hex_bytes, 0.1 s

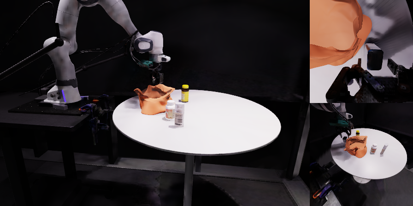R 6 351 1331, 0 100 2, -47 -2 88, 70. Camera 446, 0 33 94, 100 1 0

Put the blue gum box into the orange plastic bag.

7FE800826800800800325
